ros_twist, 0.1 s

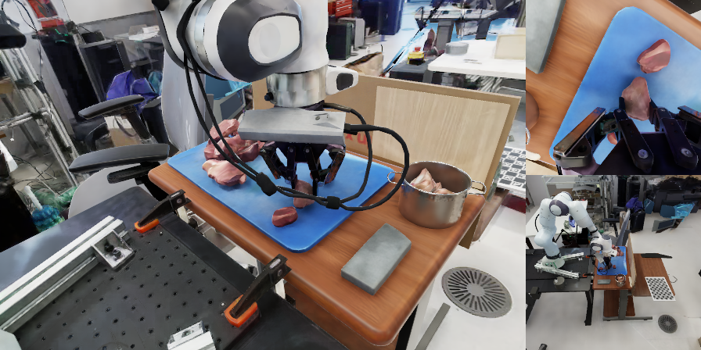R 499 -43 32, 1 -1 -100, -50 87 -1, 32. Camera 169 -349 358, 52 66 -54, 73 -67 -11

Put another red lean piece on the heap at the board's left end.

twist: {linear: {x: 0.049, y: 0.068, z: 0.108}, angular: {x: 0.01, y: 0.00, z: -0.05}}
gripper: {position: 0.000}
